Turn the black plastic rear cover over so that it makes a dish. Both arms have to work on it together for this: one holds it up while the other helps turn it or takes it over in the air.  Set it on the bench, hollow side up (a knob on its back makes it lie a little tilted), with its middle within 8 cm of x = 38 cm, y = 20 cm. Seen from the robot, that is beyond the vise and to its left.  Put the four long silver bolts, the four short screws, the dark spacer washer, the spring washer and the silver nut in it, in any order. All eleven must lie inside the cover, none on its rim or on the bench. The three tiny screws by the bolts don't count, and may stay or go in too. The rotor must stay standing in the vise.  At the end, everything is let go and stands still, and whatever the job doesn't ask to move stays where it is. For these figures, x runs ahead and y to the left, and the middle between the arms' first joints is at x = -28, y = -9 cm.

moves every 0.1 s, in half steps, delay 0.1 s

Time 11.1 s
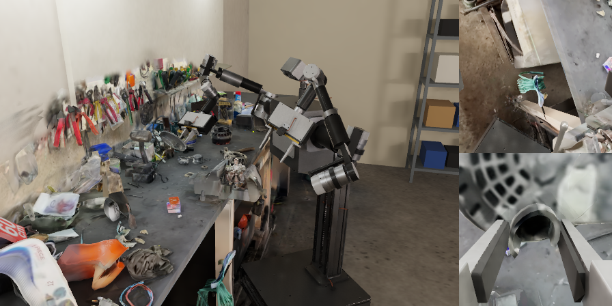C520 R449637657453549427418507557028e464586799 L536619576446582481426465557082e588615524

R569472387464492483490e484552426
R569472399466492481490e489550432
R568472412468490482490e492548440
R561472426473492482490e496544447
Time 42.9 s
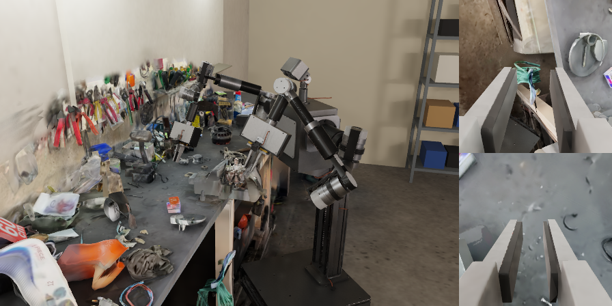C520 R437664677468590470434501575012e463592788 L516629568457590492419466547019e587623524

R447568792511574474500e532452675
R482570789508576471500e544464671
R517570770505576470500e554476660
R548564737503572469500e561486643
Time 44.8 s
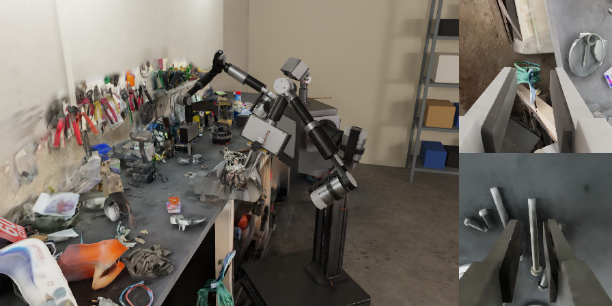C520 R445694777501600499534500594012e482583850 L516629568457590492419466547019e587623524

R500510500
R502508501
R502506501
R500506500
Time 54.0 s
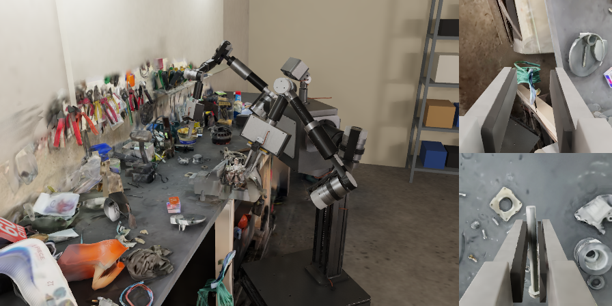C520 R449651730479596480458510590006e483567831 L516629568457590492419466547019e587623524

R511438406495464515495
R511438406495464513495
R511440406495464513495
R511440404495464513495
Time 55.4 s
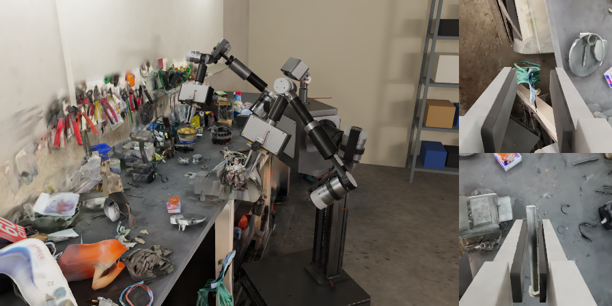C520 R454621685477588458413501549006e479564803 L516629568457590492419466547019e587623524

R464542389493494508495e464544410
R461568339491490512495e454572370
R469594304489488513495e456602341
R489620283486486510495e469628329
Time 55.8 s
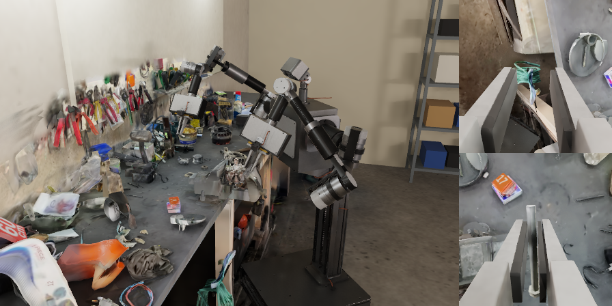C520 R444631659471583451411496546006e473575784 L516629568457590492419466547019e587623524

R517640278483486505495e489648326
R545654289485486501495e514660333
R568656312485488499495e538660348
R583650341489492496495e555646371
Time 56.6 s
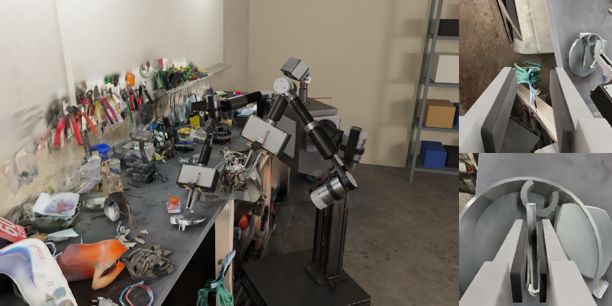C520 R462683592476571434406500534006e482627732 L516629568457590492419466547019e587623524

R506506496
hold
hold
hold
R500500500500500500514
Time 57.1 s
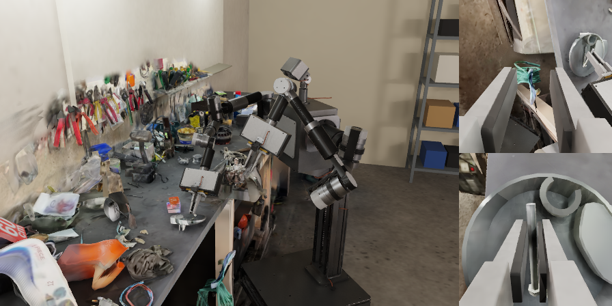C520 R464684590476571434406501534006e484629729 L516629568457590492419466547019e587623524

R500500500500500500514
R500500500500500500506
hold
hold
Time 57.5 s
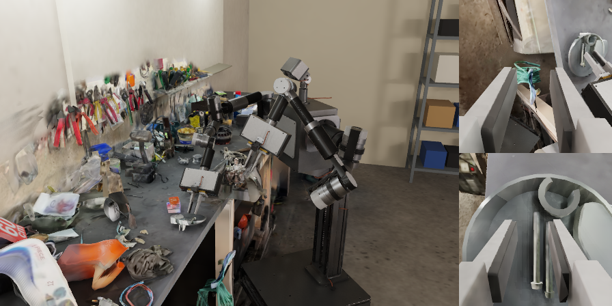C520 R464684590476571434406501534019e484628730 L516629568457590492419466547019e587623524

hold
R505478508
R508456518
R511434545504502499500
R518422568508506496500
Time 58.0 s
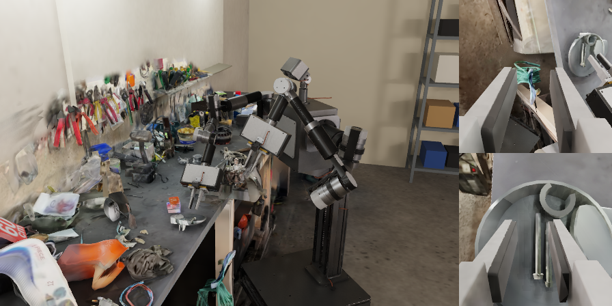C520 R466679593476572434406501534019e481625732 L516629568457590492419466547019e587623524

R518420579508506496500
R519426582510506497500
R518430585510506497500
R520430586508506496500e475454551
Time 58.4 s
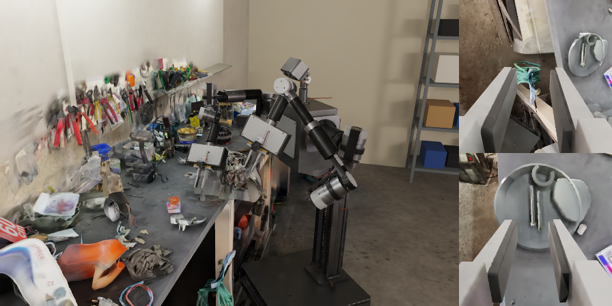C520 R471664610476577441408501539019e475612742 L516629568457590492419466547019e587623524

R520430586510506497500e480454550
R522430585510506497500
R510458548
R500486513
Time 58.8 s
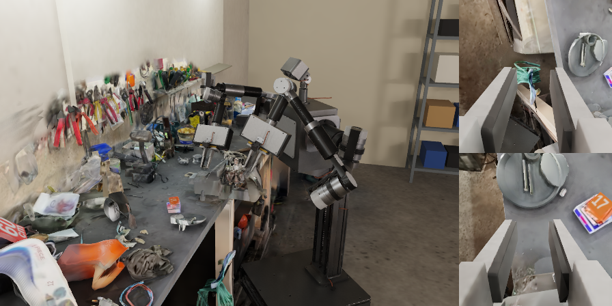C520 R475650627476581447410501543019e471603751 L516629568457590492419466547019e587623524

hold
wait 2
R490504511500504500500e497496509
R462514541503512499500e488484534
R424530585508524496500e479470565
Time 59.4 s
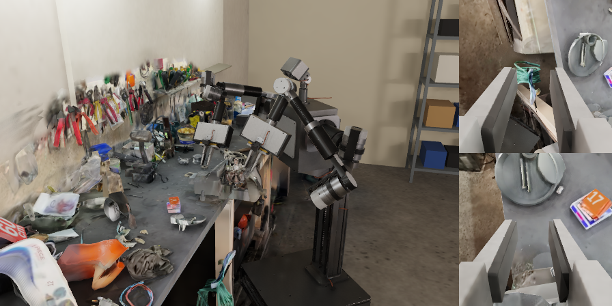C520 R474650630475582448411501545019e470601755 L516629568457590492419466547019e587623524

R392542633510538495500e473456597
R372550681513550492500e475446627
R366558728513560488500e483438653
R372562764512570483500e497438673
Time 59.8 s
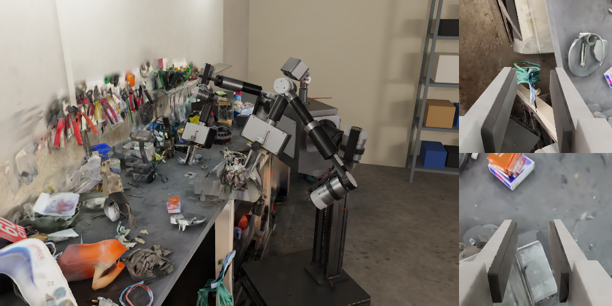C520 R452660661467587464429502570019e465592776 L516629568457590492419466547019e587623524

R396566792510578478500e512444683
R433566806508584473500e531454690
R477568802505586470500e545466687
R518570779501586468500e557480676
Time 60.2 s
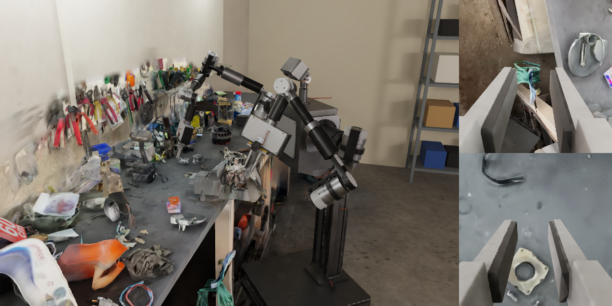C520 R435675721470595490481504598019e469581813 L516629568457590492419466547019e587623524

R554568743500582466500e564494657
R575560698497572467500e565504637
R581550646495560473500e560510611
R568538599497544480500e546512578
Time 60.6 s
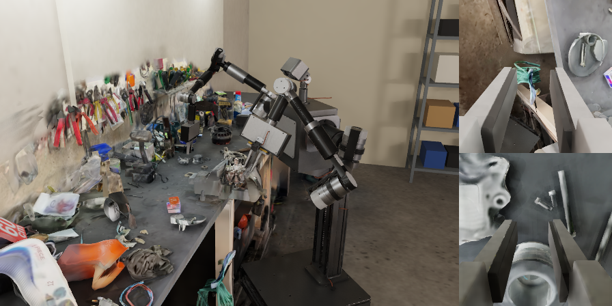C520 R446688768492600501538502593019e480580843 L516629568457590492419466547019e587623524

R544522554498526487500e529510544
R517508519498510495500e511504517
hold
hold
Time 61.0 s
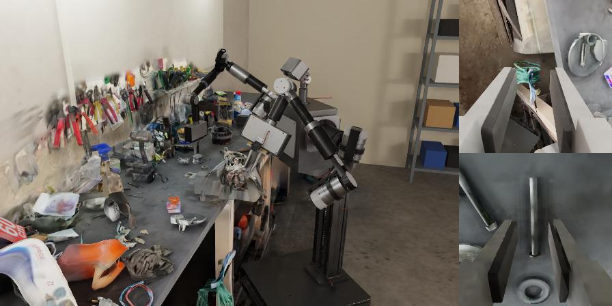C520 R454692778500600500553500585019e486581853 L516629568457590492419466547019e587623524

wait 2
R504504499501496498500
R506508500503494499500
R504506499
R502506501
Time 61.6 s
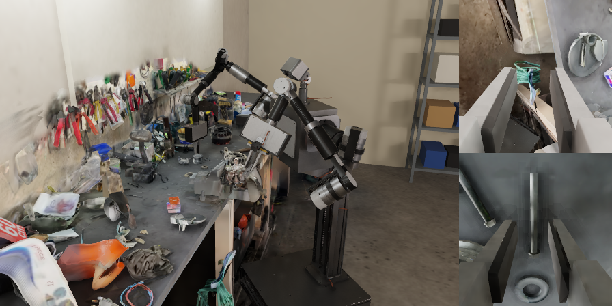C520 R455693778501600500551500586019e486581853 L516629568457590492419466547019e587623524

R500508500
R500510500
R502510501
R502508501
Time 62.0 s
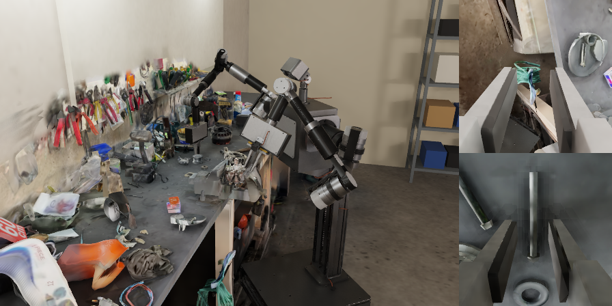C520 R455695778501600500551500586019e485582852 L516629568457590492419466547019e587623524

R500506500
R500506500
R500506500
R500506500
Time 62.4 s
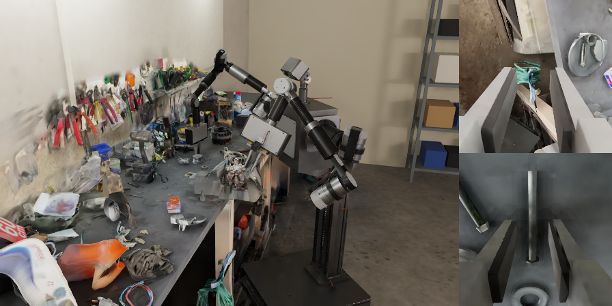C520 R455696778501600500551500586019e485582852 L516629568457590492419466547019e587623524

R500506500
R500504500
R500504500
R500506500
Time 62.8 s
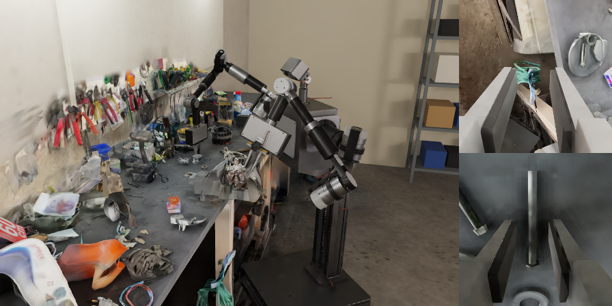C520 R455697778501600500551500586019e484582852 L516629568457590492419466547019e587623524

R500506500
R500504500
R500504500
R500504500
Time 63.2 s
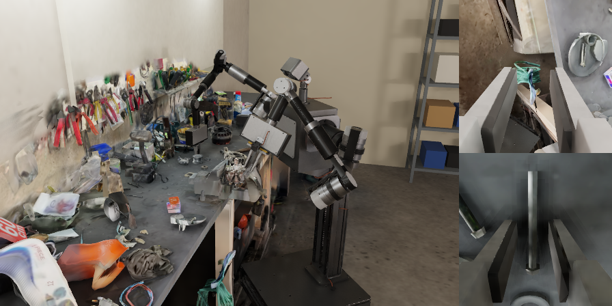C520 R455698778501600500551500586019e484583852 L516629568457590492419466547019e587623524

R502504501
hold
hold
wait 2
R500500500500500500481
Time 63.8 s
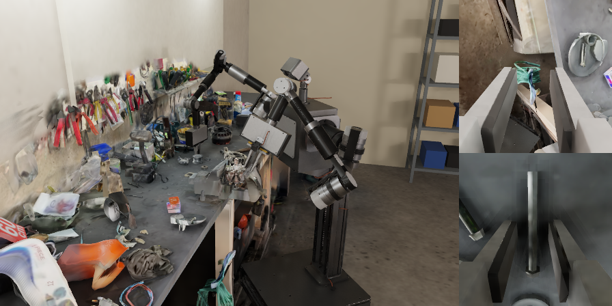C520 R455698778501600500551500586019e484583852 L516629568457590492419466547019e587623524

R500502500500500500481
R499502502500500500494
R500500500500500500494
R500500500500500500494
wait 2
R500476500
R500452500
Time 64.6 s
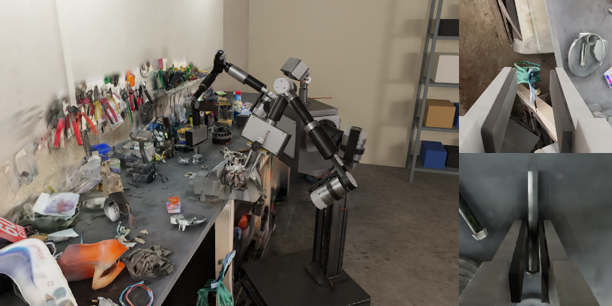C520 R455698778501600500551499586007e484582852 L516629568457590492419466547019e587623524

R497426484497486508494
R497408467496470511494
R498412446495466513494
R497420431495466515494
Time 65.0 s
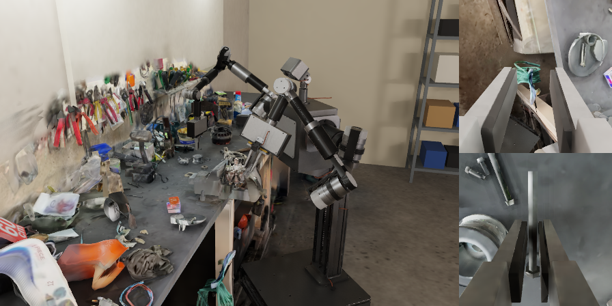C520 R455683774496600499538503592007e488578852 L516629568457590492419466547019e587623524

R499430421495466513494
R500436417497466514494
R502440413497466514494
R501442411497466514494
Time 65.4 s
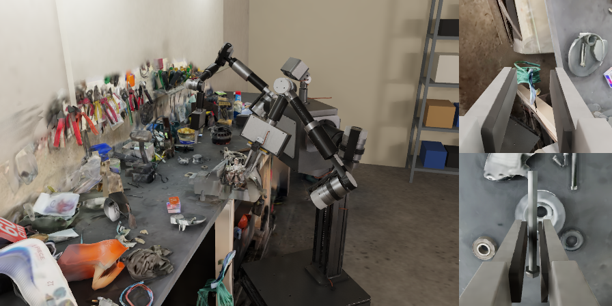C520 R455669758487599493513508599007e488571845 L516629568457590492419466547019e587623524

R501442411495466513494
R501442411495466513494
R501442411497466514494
R501442411497466514494
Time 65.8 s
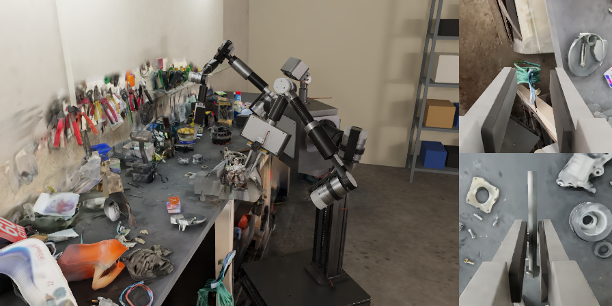C520 R455656739480597486487511598007e486566835 L516629568457590492419466547019e587623524

R502444411496466511494
R502444411496466511494
R502444411497466514494
R502442411497466514494
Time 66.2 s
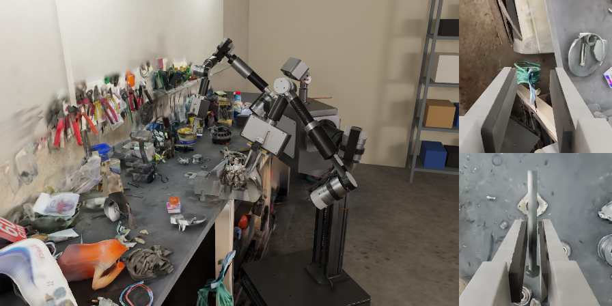C520 R455644721475594478461511591007e484563825 L516629568457590492419466547019e587623524

R502442411495466513494
R501442411495466513494
R502444411496468511494
R503444410496468511494
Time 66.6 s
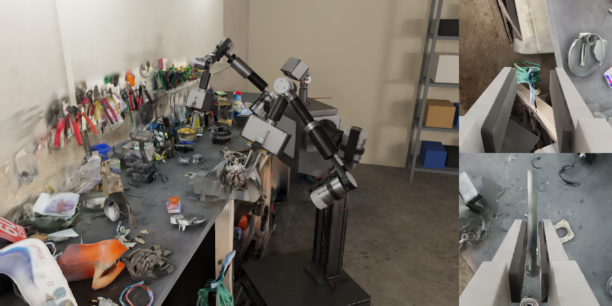C520 R455632702473591468438509578007e483561814 L516629568457590492419466547019e587623524

R503444410497466514494
R502444411497466514494
R504444412496466511494
R505444410496466511494
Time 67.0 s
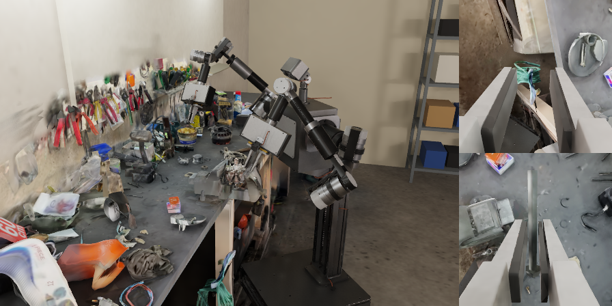C520 R456620683474587459420503559007e481561803 L516629568457590492419466547019e587623524

R502468448497482508494
R501492485
hold
hold
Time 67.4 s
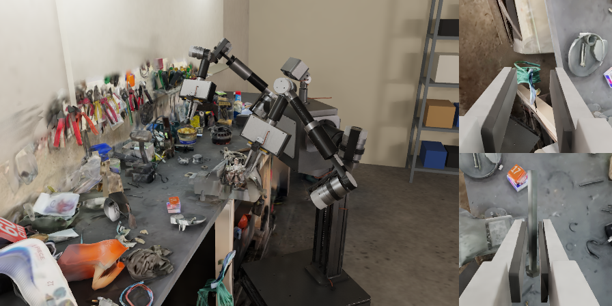C520 R457614674475586455413501549007e480562795 L516629568457590492419466547019e587623524

hold
R497508486e496506488
R482528451499498504494e481524459
R467560403495494507494e465552421
R465594362494490506494e457580389
R473624335492490505494e460608364
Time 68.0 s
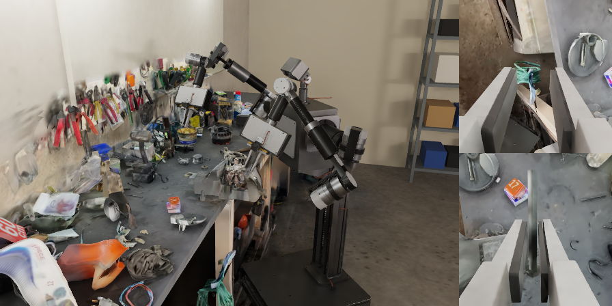C520 R450622660472583452412498548007e476570784 L516629568457590492419466547019e587623524

R492648316490488505494e469634350
R517668313490486505494e488654347
R543678322490488503494e510662355
R567676339490490498494e531660369
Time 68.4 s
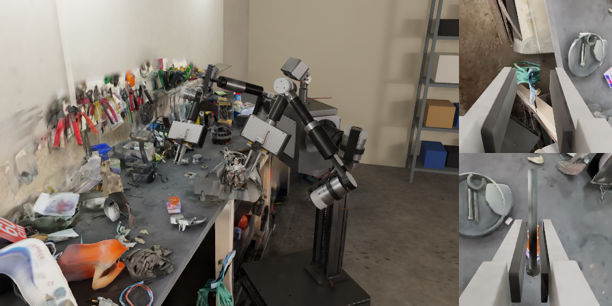C520 R448652623471577444409496541007e472597755 L516629568457590492419466547019e587623524

R584660362491490497494e547644389
R586636393493492495494e553620413
R575604423495494496494e548590439
R550562456e532552465
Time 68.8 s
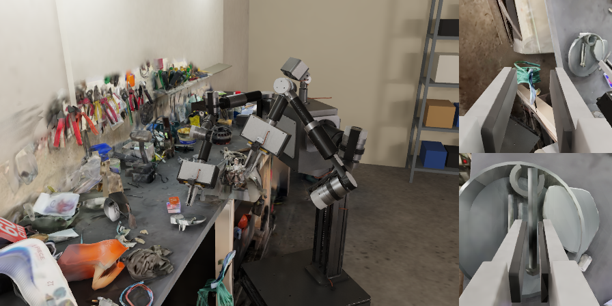C520 R462683597476574437407500536007e480623734 L516629568457590492419466547019e587623524

R523524485e513520488
R505504498
hold
hold
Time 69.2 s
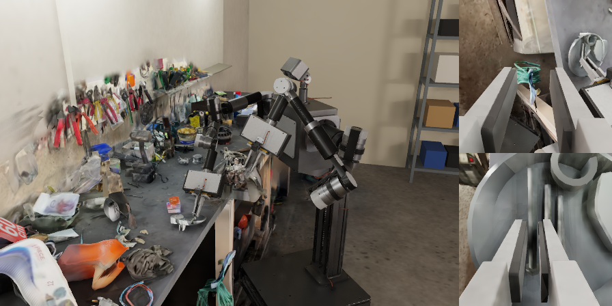C520 R467688593477574436406500534007e484629730 L516629568457590492419466547019e587623524

hold
R500500500500498500514
R500500500500498500513
R500500500500500500505
hold
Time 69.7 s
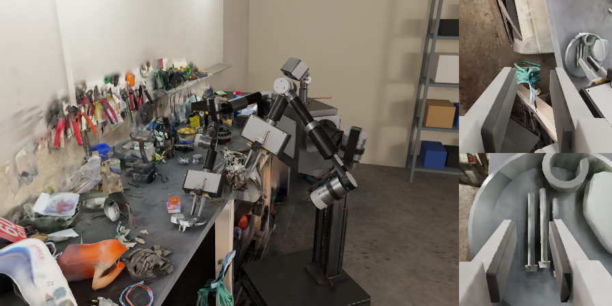C520 R467688593477574436406500534020e483629730 L516629568457590492419466547019e587623524

hold
hold
R503478510
R506456517
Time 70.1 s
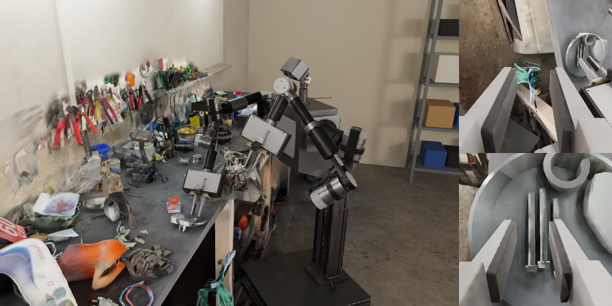C520 R468687593477574436406500534019e483628731 L516629568457590492419466547019e587623524

R498438542503502499500
R494430564505504498500
R487428576504506499500
R486432580504506499500
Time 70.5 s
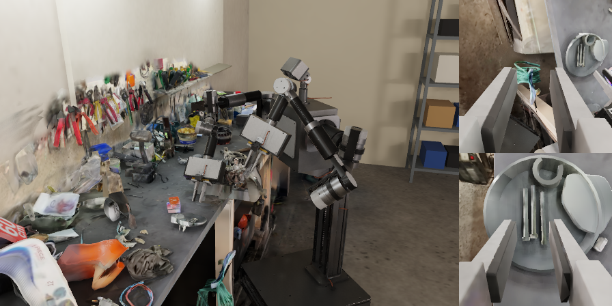C520 R468675603477576439407501536019e477621738 L516629568457590492419466547019e587623524

R483436581505506498500e460464562
R483436581505506498500e464466564
R485438582505504498500
R484438584504504499500
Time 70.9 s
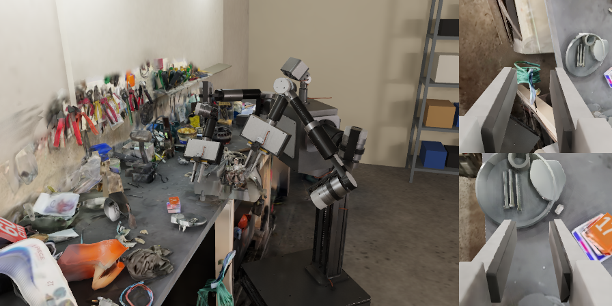C520 R465662620476579443408501539019e469612751 L516629568457590492419466547019e587623524

R482438585504506499500
R484438584505506498500
R489462547
R493488512
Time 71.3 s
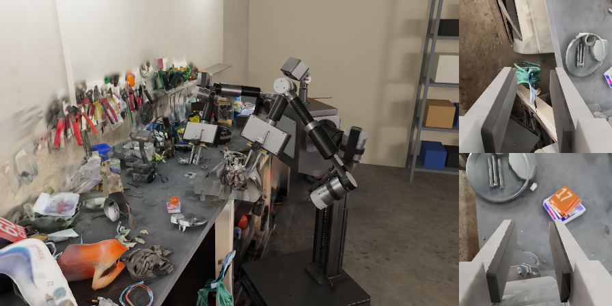C520 R463650637476581447410501543019e465605762 L516629568457590492419466547019e587623524

hold
hold
R494504511500502500500e497496508
R476518538504508499500e494486528
R450534578510518497500e489472553
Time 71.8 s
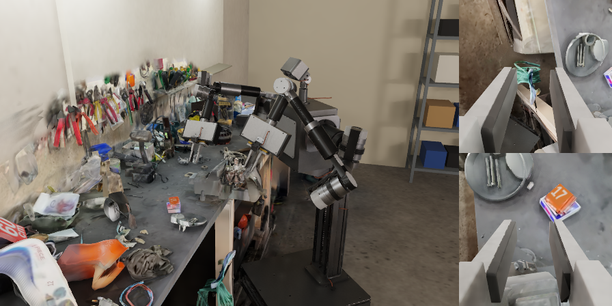C520 R462651639475581448410501544019e464603766 L516629568457590492419466547019e587623524

R427546620515528495500e488460581
R411558661518536492500e490450605
R407564698519546488500e497446626
R412568730519554483500e506444641
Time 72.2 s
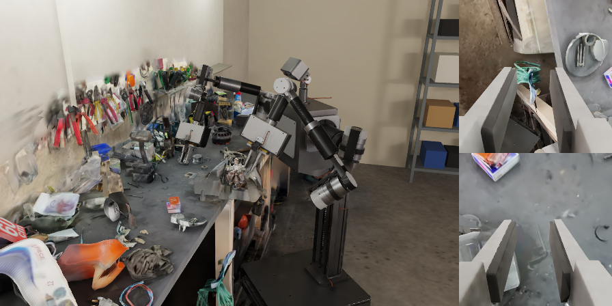C520 R447662667470588463423500563019e463595783 L516629568457590492419466547019e587623524

R429568753518560479500e519446652
R452568766515566476500e531452654
R482564760512568472500e543460652
R511560745508568471500e550470644
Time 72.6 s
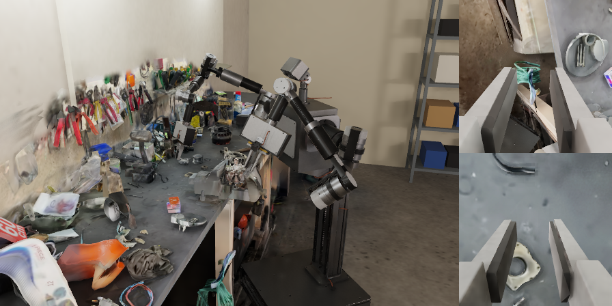C520 R435677719475596488459501591019e467584814 L516629568457590492419466547019e587623524

R536556717506564472500e555482631
R553550683504558472500e553492613
R558540640503548475500e548498590
R548528596501536481500e537500567
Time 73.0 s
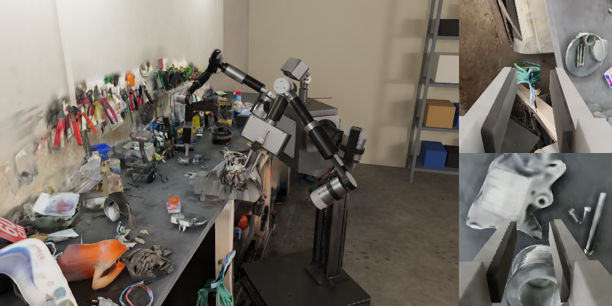C520 R444688761494600500503501600019e477581838 L516629568457590492419466547019e587623524

R531518554500522489500e524502540
R511506521499508497500e511500517
R502502505
hold
